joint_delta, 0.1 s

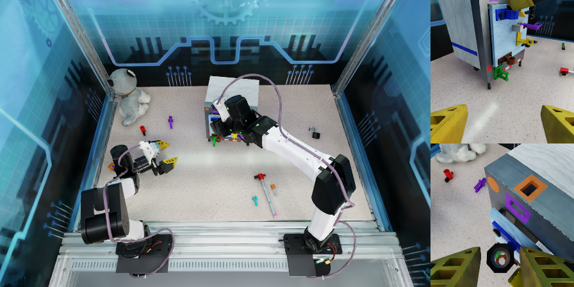R joints 40 103 90 -26 1 0, 395 31 224, 59 49 -64, 64 -77 0, 32. L joints 13 82 22 39 70 20, 308 214 150, 52 -84 -14, -85 -53 0, 65. Camera -151 34 984, 51 1 -86, 0 -100 -1

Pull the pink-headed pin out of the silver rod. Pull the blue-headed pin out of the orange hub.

R500492498494500500499 L512473544317490612465
